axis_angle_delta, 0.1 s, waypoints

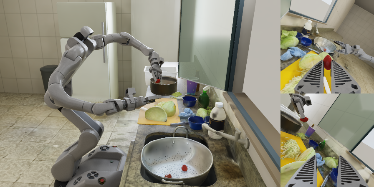R 547 -272 339, 77 64 -7, 54 -59 60, 68. L 543 13 377, 15 -93 -34, -81 -31 49, 22. Camera 604 -1763 920, -10 93 -34, 99 11 0

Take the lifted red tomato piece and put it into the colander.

right position: -1.1 2.5 0.7; rotation: -0.37 -0.54 0.76 7.1; gripper: 6.9
left position: -0.5 -1.6 -0.5; rotation: -0.88 -0.33 -0.35 3.1; gripper: 2.3
